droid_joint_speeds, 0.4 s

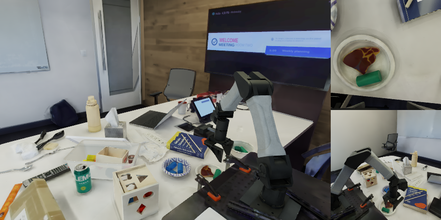R joints -35 129 79 -39 -2 -36, 280 -222 99, 4 3 -100, 1 -100 -3, 74. Camera -100 571 642, 67 -65 -34, -69 -72 3

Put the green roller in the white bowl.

[0.23, 0.01, -0.27, 0.20, 0.00, -0.18, 0.00]
